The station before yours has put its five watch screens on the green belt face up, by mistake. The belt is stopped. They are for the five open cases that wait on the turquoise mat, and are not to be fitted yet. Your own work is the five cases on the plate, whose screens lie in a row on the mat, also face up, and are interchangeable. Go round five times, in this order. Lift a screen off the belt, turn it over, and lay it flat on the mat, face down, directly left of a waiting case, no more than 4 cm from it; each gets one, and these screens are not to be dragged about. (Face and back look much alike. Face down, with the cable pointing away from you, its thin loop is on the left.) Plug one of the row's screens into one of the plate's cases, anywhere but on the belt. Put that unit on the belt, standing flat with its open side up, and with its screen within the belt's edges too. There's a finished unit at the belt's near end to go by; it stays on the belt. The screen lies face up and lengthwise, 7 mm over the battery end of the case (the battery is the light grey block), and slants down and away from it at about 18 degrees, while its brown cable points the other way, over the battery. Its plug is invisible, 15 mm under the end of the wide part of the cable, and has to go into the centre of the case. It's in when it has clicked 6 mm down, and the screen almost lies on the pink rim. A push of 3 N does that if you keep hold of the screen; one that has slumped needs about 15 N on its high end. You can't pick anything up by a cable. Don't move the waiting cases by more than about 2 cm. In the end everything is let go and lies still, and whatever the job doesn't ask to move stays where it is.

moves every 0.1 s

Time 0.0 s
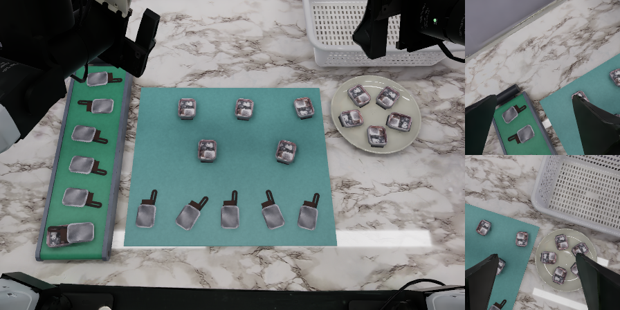C566 R555608351473556579595500532089 L460614356536538585586523454088

R498506495497493497500 L498503496496502507500
R496513491493487494500 L495506492492504514500
R492523483490480492500 L492510487488507519500
R489529478489476492500 L490506485488509522500
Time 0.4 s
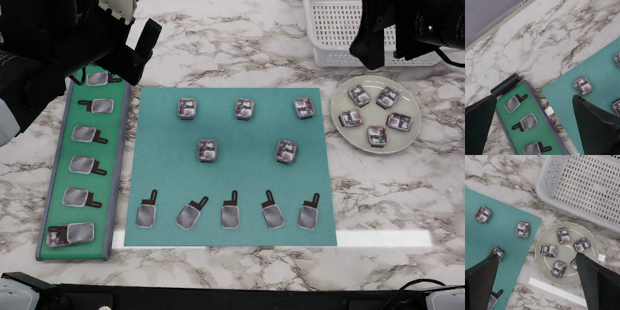C566 R554613348469563571591498541089 L458618354534549580581528449088

R487532473491476493500 L488507481489510521500
R486534469493476494500 L487510478489510520500
R485537468493478495500 L487511479490510518500
R486534467494479496471 L486510477491510517460
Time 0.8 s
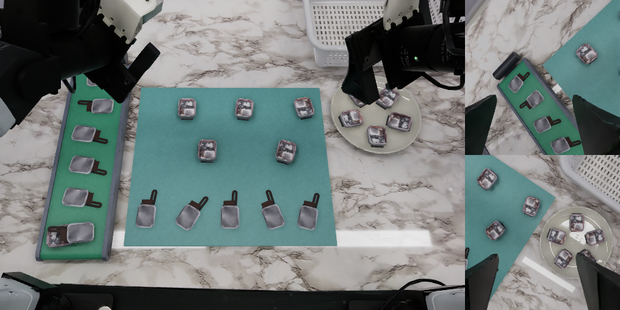C566 R552626341462573557582499557085 L455623347530565570570535438083

R484526468497478497471 L485507477492510516460
R482523468499478498479 L485506477493510515471
R480524468499477499500 L484506475492510514500
R480526468498477499500 L483506473492511514500
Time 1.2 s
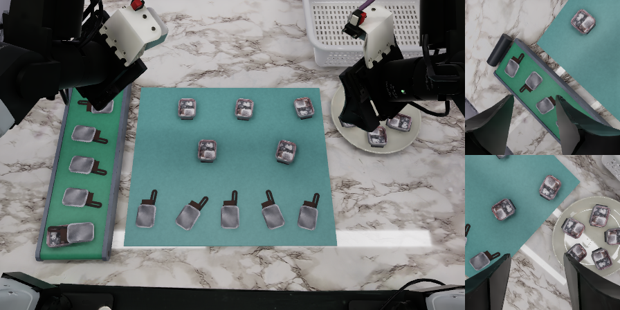C566 R550637332456578545571500570061 L451629341526575561559538429049

R480525471498478500500 L482507472492511514500
R480526471500483501500 L480510469491512514500
R481527471502488502500 L478515466489513515500
R483520477504492503500 L480516469489511513500
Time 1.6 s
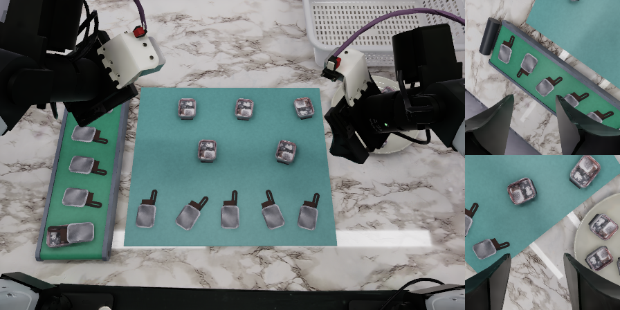C566 R546649322452581533562504579061 L446632334522583552546538420049

R484512484506494504500 L479519466487513514500
R485507491507496504500 L478521464486514514500
R487504495506497504500 L481516470489512511500
R489500497505498503500 L480516467488513512500
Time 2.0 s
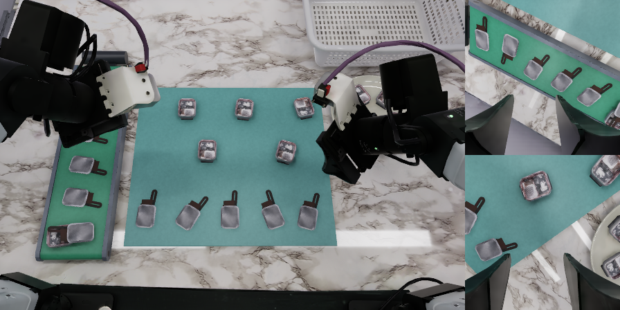C566 R544654317450580533559502581061 L441638326517590539533533411049

R492494502504499503500 L479517465487514512500
R493492502504499503500 L482514470489512510500
R494493500503499502500 L479517467487513510500
R494494500502499502500 L478517465486515511500
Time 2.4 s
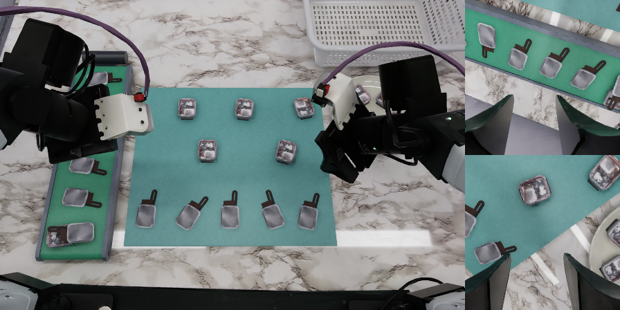C566 R543653318450579535559501581061 L436644319512595528520526405049

R495495499 L482514470488513509500
R497498499 L481517466486514509500
R498499499 L480519466484516509500
L483516470487513507500
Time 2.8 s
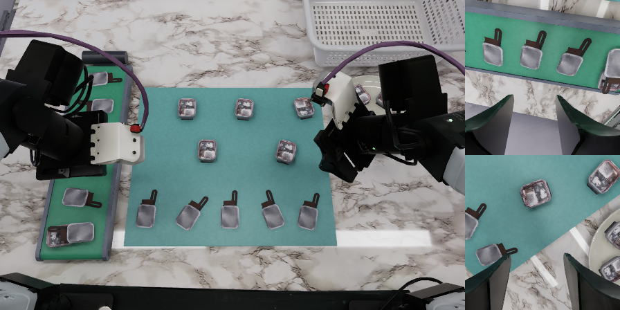C566 R542652318449578536558500581061 L431650311506599515506515401049

L484519471485514507500
L487519475486514506500
L487521475485513506500
L489522479488510505500
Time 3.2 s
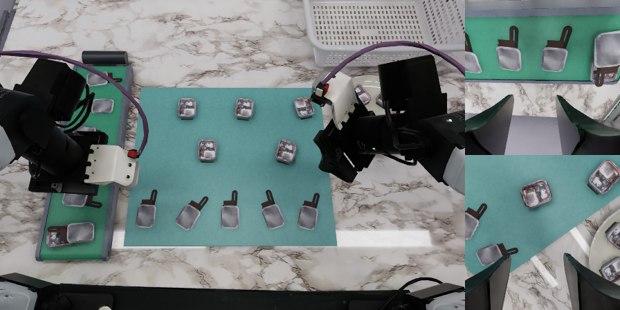C566 R542652318449578536558501581061 L428655306502600505494506400049

L492520484491506504500
L494517488494504502500
L495514493496502501500
L496510495497502501500
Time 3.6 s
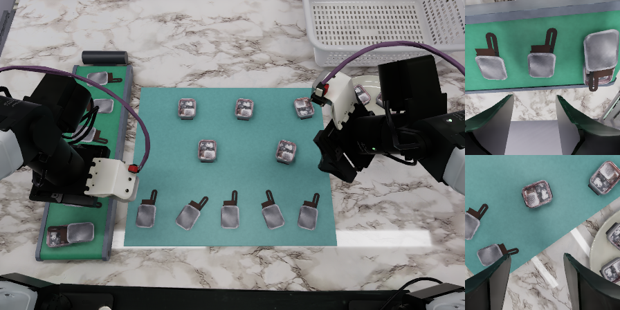C566 R542652318448578536558501581061 L427660303500600501490501400049

L497509495
L497509495
L497511494497501501500
L497512494497501501500
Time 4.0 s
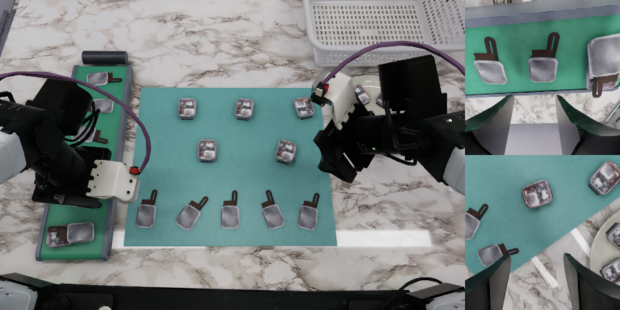C566 R542652318448578536558501581061 L427663303500600501490501400049

L498510494497501501500
L498506495497501500500
L498503495497501500500
L498502495497501500500
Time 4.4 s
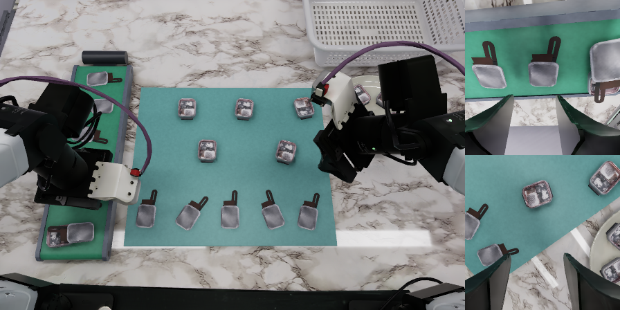C566 R542652318448578536558501581061 L427664304500600502490502401049

L498502493496501501500
L498502493496501501500
L498502493496500500500
L498501494
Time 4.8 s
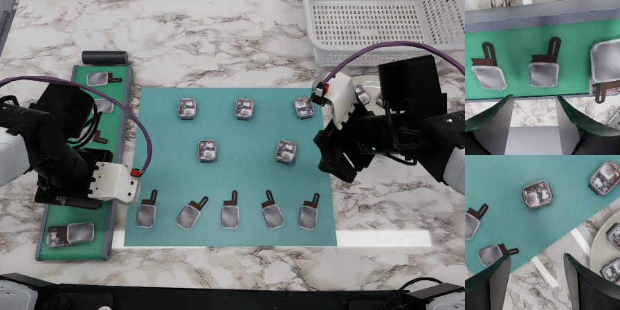C566 R542652318448578536558501581061 L426665304499600501490501401049

L498501495
L500501495
L500500496
L501500498
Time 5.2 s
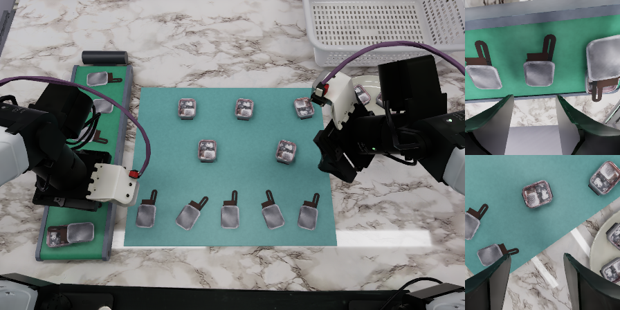C566 R542652318448578536558501581061 L426665303499600499490499401049

hold
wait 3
L501505500
L501510499
L501513499
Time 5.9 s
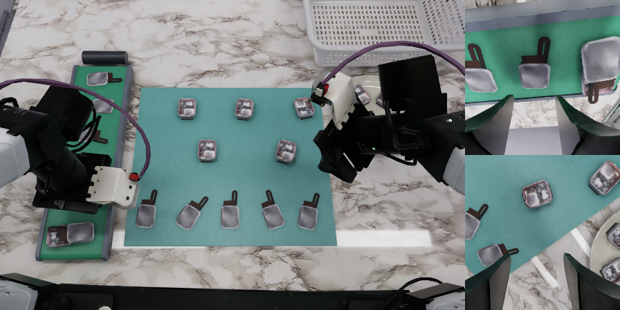C566 R542652318448578536558501581061 L426666301499600497490497401049

L501513502
L502510505503499500500
L502507507504499500500
L502504506504499500500
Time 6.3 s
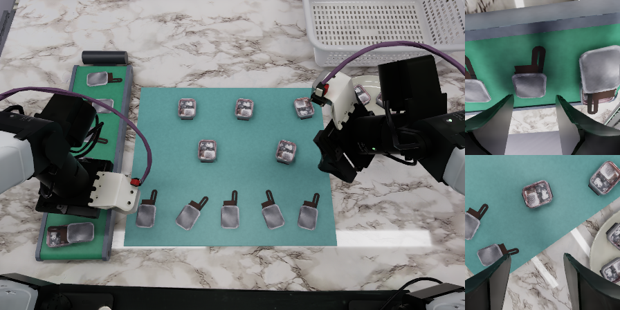C566 R542652318448578536558501581061 L425669300499600497490497401049

L502502506503499500500
L502501506
L501501505
L501503505
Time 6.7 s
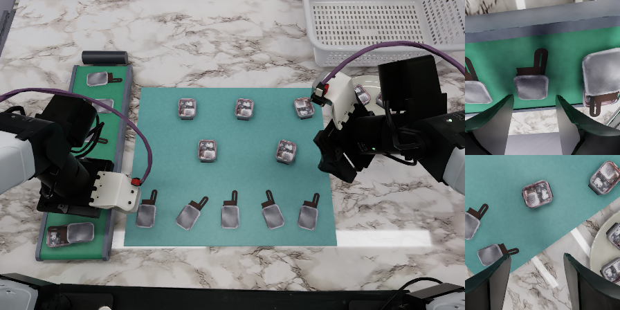C566 R542652318448578536558501581061 L426670301499600497490497401049

L501506504
L501507503
L500506501
L500502502
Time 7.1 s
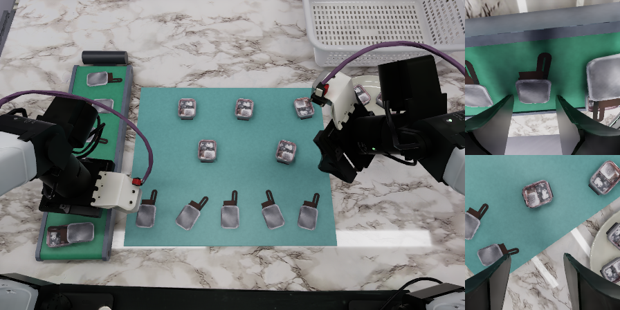C566 R542652318448578536558501581061 L426671301499600498490498401049

L500502501
L500502501
L500502501
L500502501
L500502501
L500502501
L500502501501500500477
L500502501501500500477
L500502500500500500483
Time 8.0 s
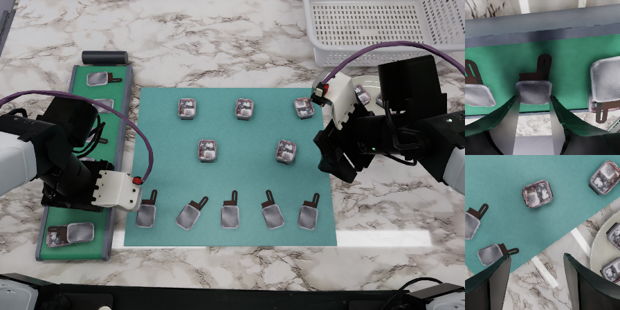C566 R542652318448578536558501581061 L426671302499600499490499400034

L500502498500500500492
L500502498499500500492
L500502498499500500492
R498499500501497504500 L500493498
R495498500502494508500 L500483498
R493497499502491512500 L500475499500499492490
R492497499503489514500 L501467500501499484490
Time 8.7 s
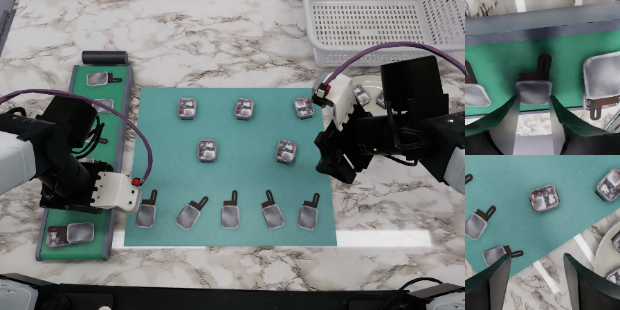C566 R540652317442575533554505584061 L425670300501600497491497400034

R491497500504489515500 L510459506503498476490
R488496500505488515500 L519455509504500472490
R486496500505487516500 L533460510503503470490
R485495501506487516500 L542466509502503469490
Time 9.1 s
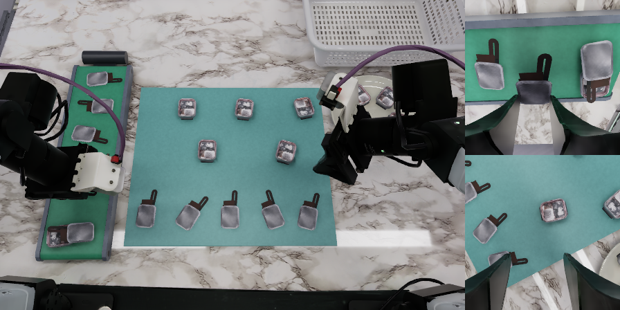C566 R537650317430565529545509589061 L429660303524597499496500400034

R484495501505487516500 L548472510502503468490
R483497500505488516500 L551475512502502467490
R481497499505488517500 L552477515502501467490
R481496499505489517500 L552478517503500466490
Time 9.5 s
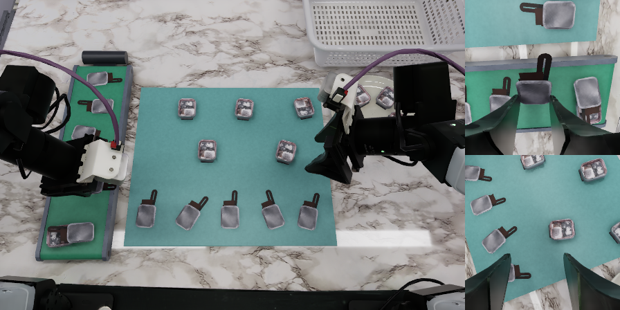C566 R533649316419554524535510593061 L441657303549587496495499400034

R479494499505489517500 L553476521504499466490
R478492500505489517500 L554475523505498465490
R477492499505489517500 L555475522504498465490
R475492498504489518500 L556476520503499465490
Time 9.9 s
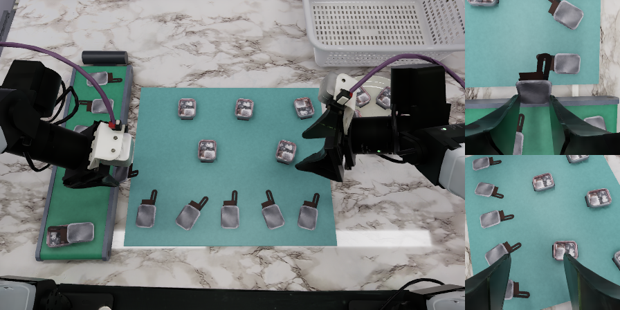C566 R527647317411540520525509596061 L453654308571571499498500400034

R473492496503489518500 L556477517502499465490
R473491496503489518500 L555478516501500465490
R474489496504490518500 L554476516502500464490
R474488497505490518500 L553474518503500464490
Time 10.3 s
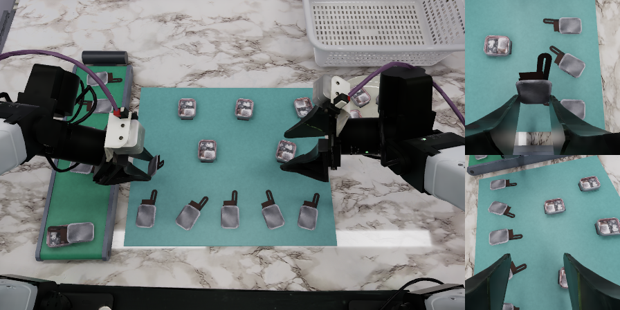C566 R520645316404526512515508599061 L467653310587549500501498400034

R474488497505490518500 L553473517503500464490
R474487498505490518500 L553470518504501464490
R477487498505491517500 L552468518505502464490
R480487498506492516500 L550466517507502465490
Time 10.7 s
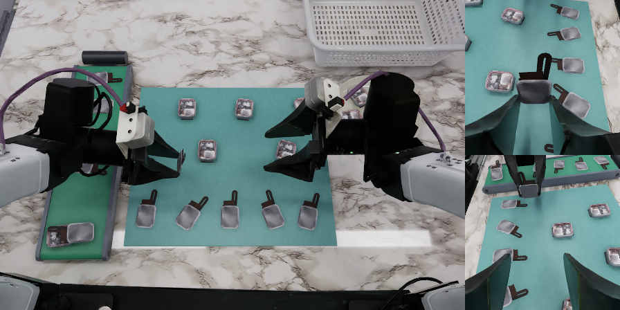C566 R512644316401511505505508600061 L478654313596527502505493400034

R485486499506494513500 L545466513508503468490
R484487499505496509500 L543467508508503473490
R484488498504498506500 L541466504509504477490
R484492498503499504500 L537466501510504481490
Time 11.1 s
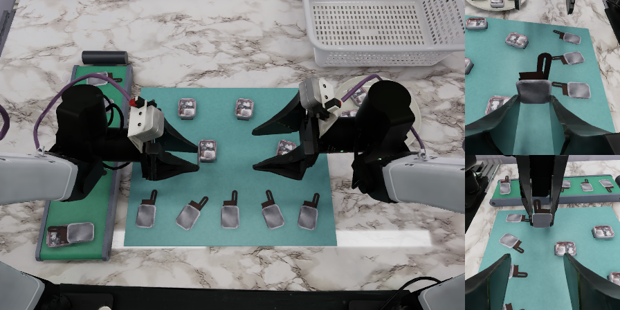C566 R507641314400502499499503600061 L486653315599512502503490401034

R486496501 L531467501510503486490
R491500505500503501500 L520469504510500490490
R491500507500504500500 L513473508509498493490
R491500509500504500500 L511480509508498495490
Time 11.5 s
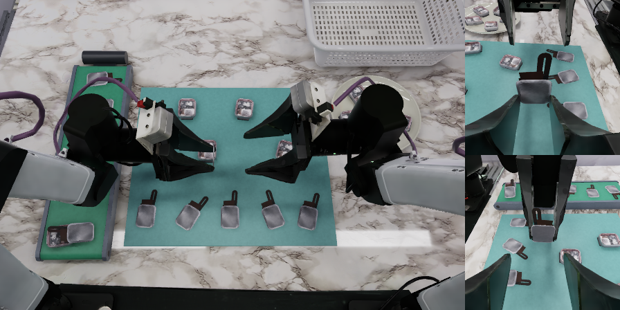C566 R504640313400501497497502600061 L492649313600504499499493400034

R489500509500504500500 L513484508507498496490
R489500509499504500500 L514487508506498497490
R491502509499505500500 L512488509506498497490
R494504510499504500500 L509487510506498498490
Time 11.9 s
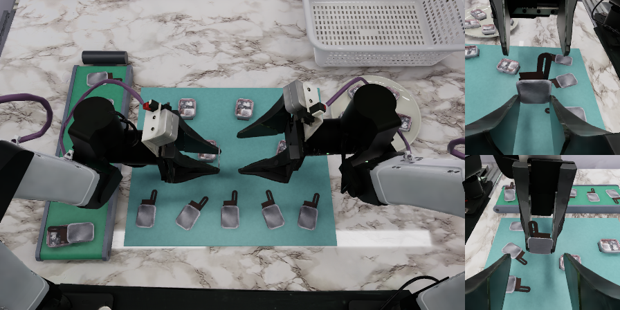C566 R502640312400501496496501600061 L494649312600504498498493400034

R497504510499504500500 L507486511506498497490
R498503510499504500500 L506485511506498497490
R498501509499504500500 L506485511506498497490
R498500509500504500500 L506485511507498497490
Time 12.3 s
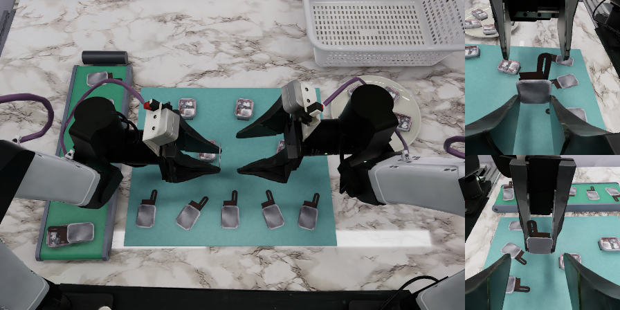C566 R501640313400501498498502600061 L495649313600503499499493400034

R498500508500503500500 L506486510506498498490
R499501506 L504489507505499498490
R499501503 L502493504503499499490
L500496501
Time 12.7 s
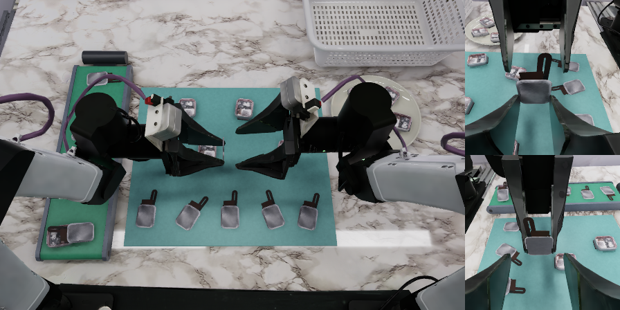C566 R501641315400501500500502600061 L496646315600502500500497400034

L500497500
L500497500
L500497499
L500498499
hold
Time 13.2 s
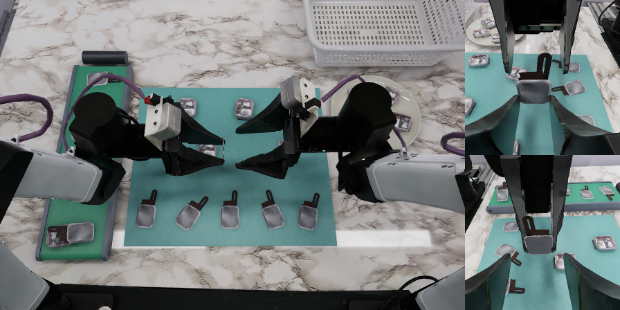C566 R501641315400501500500502600061 L496646315600501501501498400034

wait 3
R496499499
R492498500
R490498500
R491500501
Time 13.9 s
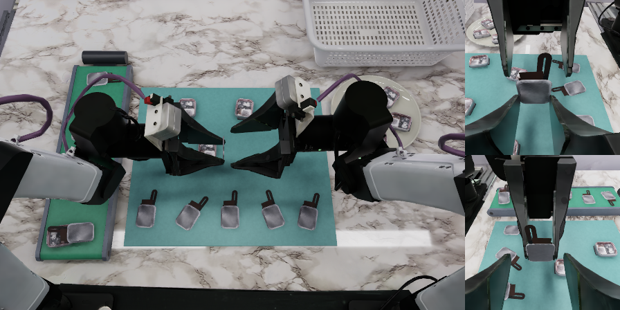C566 R499639315400500498498501600061 L496646315600501501501498400034

R492503502
R493504503498502499500
R492504503498502499500
R493503503498502499500
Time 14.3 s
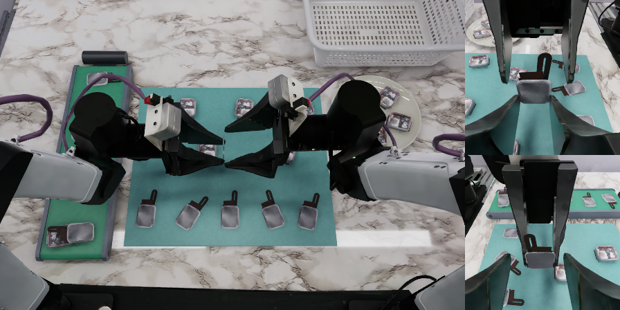C566 R496639315400500498498500600061 L496646315600501501501498400034

R495503503498502499500
R498504503498502499500
R500504503498502499500
R500505502
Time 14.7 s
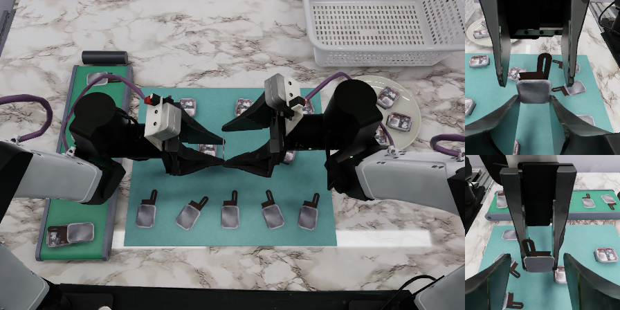C566 R495639315400500499499501600061 L496646315600501501501498400034

R500505502
R500504502
R500504501
R500502500
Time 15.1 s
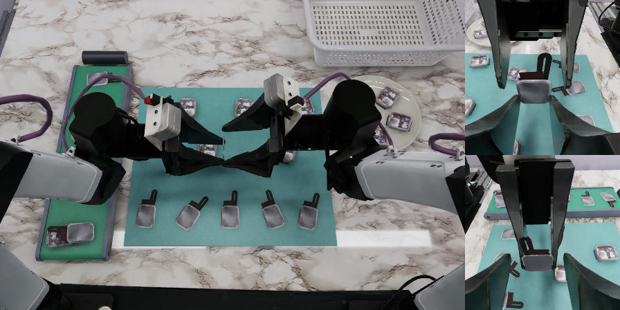C566 R495639316400501500500502600061 L496646315600501501501498400034

hold
hold
hold
R500500499500500500464
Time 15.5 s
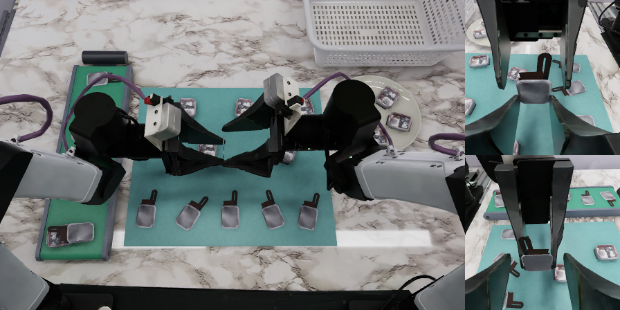C566 R495640316400501500500502600056 L496646315600501501501498400034

R500500500500500500464
R501500500500500500474
R501500500500500500492
R500500500500500500492
R500500500500500500491
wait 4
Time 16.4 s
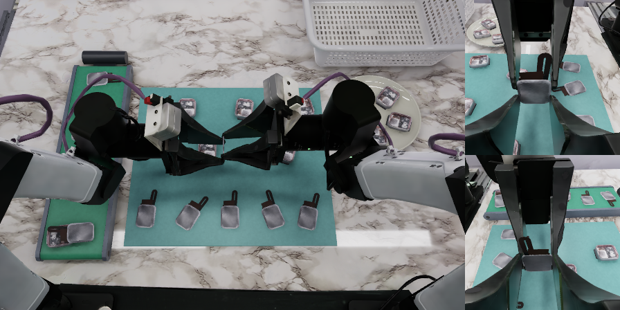C566 R495640316400501500500502600034 L496646315600501501501498400034

L500500500500500500519
L500500500500500500519
L500500500500500500516
hold
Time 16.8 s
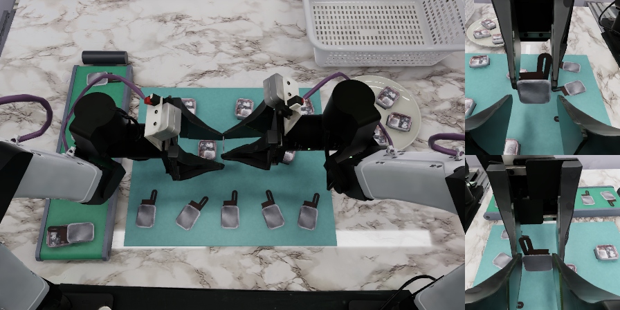C566 R495640316400501500500502600034 L496646315600501501501498400052

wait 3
R509500500 L491500500
R518500500 L482500499
R522502503495501494490 L479501500494499506500
R522503503491501488490 L479500499489498511500
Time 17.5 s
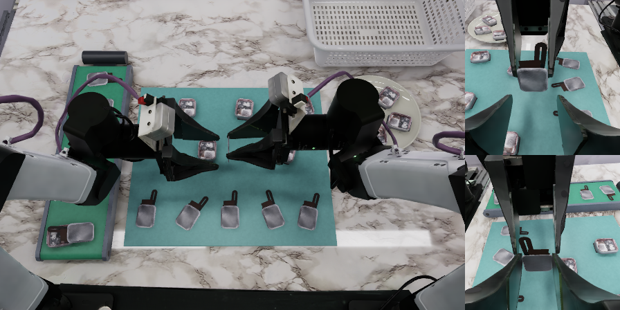C566 R498641317400504502503507600034 L493645315600503502502497400052

R518501504488501484490 L483500499484497516500
R514499506488501482490 L484505499480496519500
R514505508486502480490 L482512502476493521500
R517515509484504478490 L478519501473491522500
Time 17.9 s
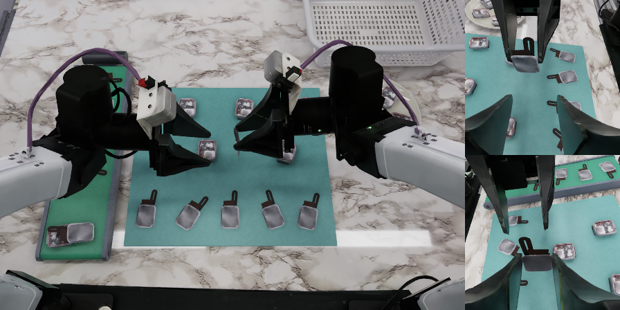C566 R501639320402519503506517598034 L490642315598518504506487401052

R518518510483506477490 L475520499473489523500
R519519512483507478490 L474517498474489522500
R518521514483508478490 L475514494476488522500
R518524514482509477490 L476513492477487521500
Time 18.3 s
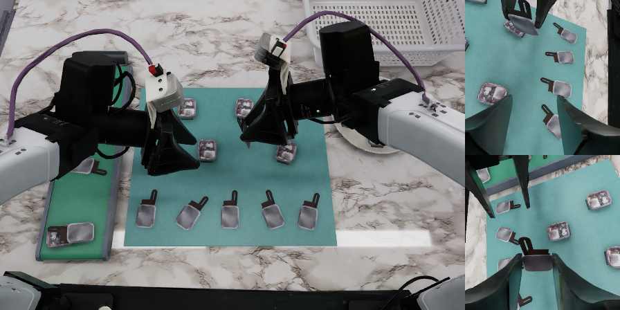C566 R504642325408538505518530594034 L485646315592539507520469407052

R518522514483509477490 L483514488478486521500
R517518515484510478490 L490514487479485521500
R517516515486510479490 L499512487480484520500
R518516515486511479490 L505510488481483519500
